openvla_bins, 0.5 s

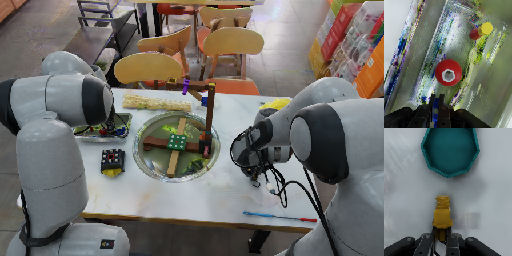R 255 204 1038, 2 72 69, 98 -16 14, 15. L -368 12 1178, 0 64 77, -29 -73 61, 9. Camera 952, 0 -63 -78

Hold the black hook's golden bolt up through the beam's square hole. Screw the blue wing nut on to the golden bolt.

128 128 128 129 127 127 2 128 128 128 128 128 128 0
